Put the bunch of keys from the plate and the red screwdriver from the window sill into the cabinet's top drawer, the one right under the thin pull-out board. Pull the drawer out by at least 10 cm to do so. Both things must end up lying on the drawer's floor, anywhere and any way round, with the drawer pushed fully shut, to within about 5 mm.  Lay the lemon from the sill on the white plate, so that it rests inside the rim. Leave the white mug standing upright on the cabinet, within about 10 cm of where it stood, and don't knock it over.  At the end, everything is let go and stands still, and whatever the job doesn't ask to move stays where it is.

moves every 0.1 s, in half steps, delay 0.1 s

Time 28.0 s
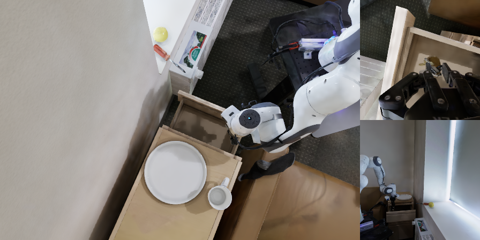C578 R561829307500600502489502401027e625672329

R469600485e444590498
R467586485
R466562487496496501490
R466546487496494501490
R468532487496494501490
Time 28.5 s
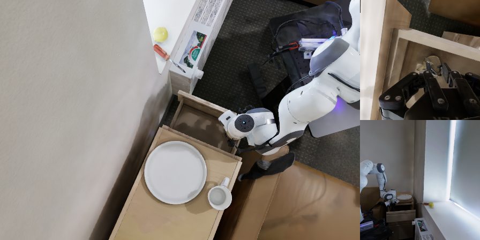C578 R562849307500600501488501401027e618688327

R470524488497494501490
R472510489497494501490
R474500489497494501490
R475496492497494501518
R477496494497494501518
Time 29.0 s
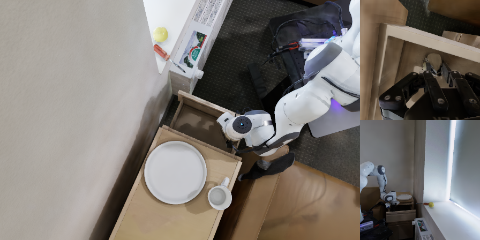C578 R561853306500600501488501401027e617693327

R478496495498494499518
R482496496498496499510
R488496498
R494494498
R503496499
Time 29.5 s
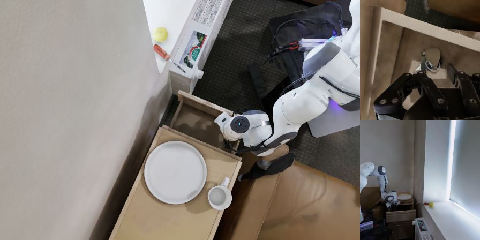C578 R557853306499600500490500401045e616694327

R506496500
R508498501
R506496500
R504496501
R502496501
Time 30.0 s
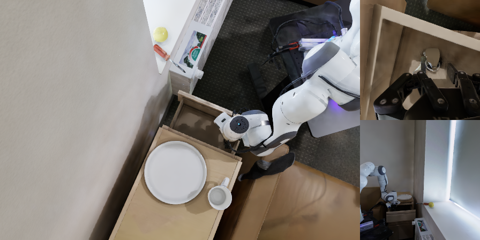C578 R558853305500600500491500400045e615694328

R500494500
R500494500
R500494500
R499496502
R499496502
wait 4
R503500503
R503500503
hold
hold
R501490503
R501480503
R501450503
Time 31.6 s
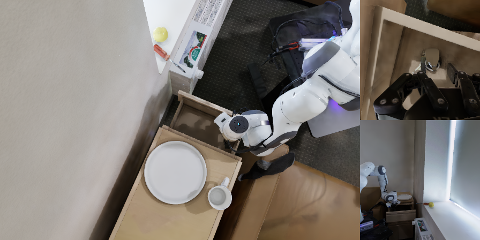C578 R558853305500600500491500400045e615692328

R501424503
R503388503
R506360502
R511340504
R516332503
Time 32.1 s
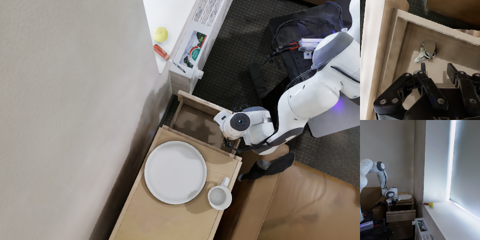C578 R556838305500600499491499400045e619681330

R515332511
R511334518
R496344543500506500500
R484352562497510501500
R463374593497518503500
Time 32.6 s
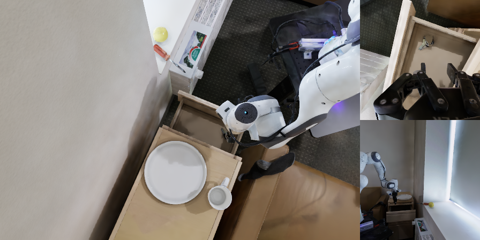C578 R554808309500600500490500400045e629660337

R447392615494526504500
R436412628494530504500e503448581
R428424634494530504500
R422430634492530506500
R419432631492530506500
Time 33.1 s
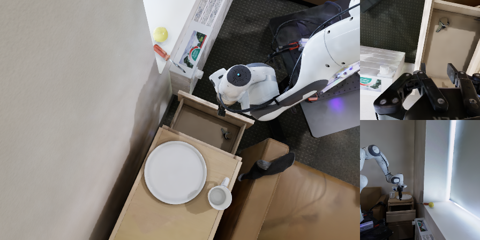C578 R543790333498600498474497403045e631648351

R414434625492528506500
R407434623494526506500
R391438618493524508506
R378442613493524508506
R363452606491524508505
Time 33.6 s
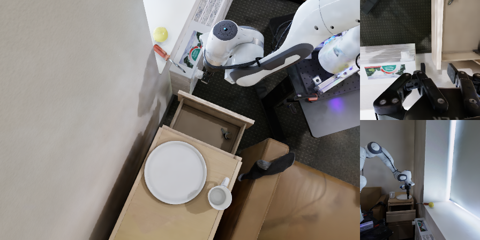C578 R529778361495600495454493411049e628646362

R350464602491524508500
R334482593493524508500
R324496587494524506500
R322512574496522507500e384608518
R324522562496522507500e384620525
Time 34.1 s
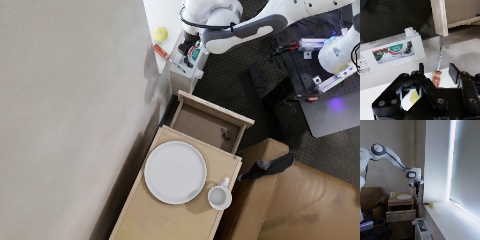C578 R507769385490599492439488422051e618652369

R346542537494518506500
R368558517494512504500
R401560494494506504500
R423558479494502504500
R442540470494502504500
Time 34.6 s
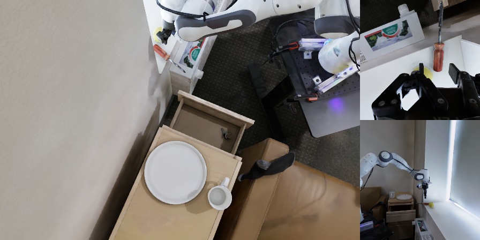C578 R490774397489599493432487428051e605665373

R454524468494500504500
R461512470494500504500
R465506472494500504500
R469506473494502504500
R471508473494502504500
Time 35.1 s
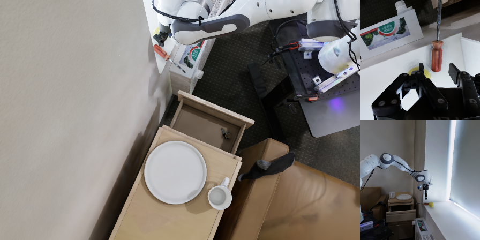C578 R486778396489599493432487428051e602670373

R474510477494500504500
R482508485
R487504494
R494500500
R497496501
